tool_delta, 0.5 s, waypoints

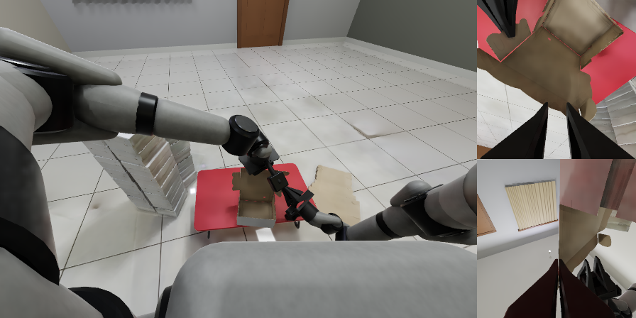R 165 507 355, -65 -20 74, -74 -5 -67, 1. L 60 418 363, 1 96 28, -86 15 -49, 22. Base. Camera 641, 0 71 70, 100 0 0

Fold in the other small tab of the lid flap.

R500500500499499500499 L516467500500500460501 B500500500
